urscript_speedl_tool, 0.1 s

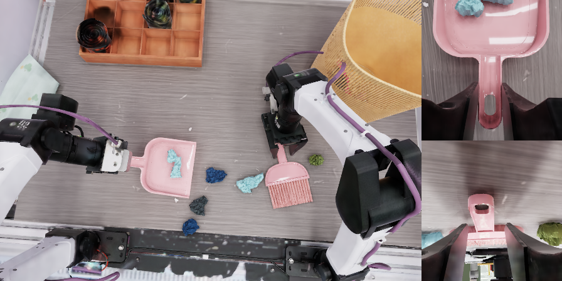R 196 735 105, 4 96 -26, 99 0 17, 43. L -201 653 70, 73 68 -9, -12 -1 -99, 25. Camera 751, 0 98 18, 100 0 0

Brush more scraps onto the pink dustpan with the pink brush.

speedl(in_tool([0.009, 0.000, 0.026, 0.00, 0.00, 0.00]), a=5) # right
rq_move(133) # right
speedl(in_tool([0.000, 0.000, 0.000, 0.00, 0.00, 0.00]), a=5) # left
rq_move(255) # left
